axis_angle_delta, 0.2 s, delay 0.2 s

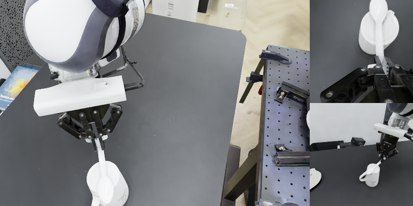R 552 249 149, -22 36 -91, 87 50 -1, 11. Camera 370 436 620, 16 -56 -81, -96 -28 0

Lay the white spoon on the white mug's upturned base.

position: 0.0 0.2 -0.1; rotation: 1.00 -0.04 -0.04 0.9; gripper: 0.0
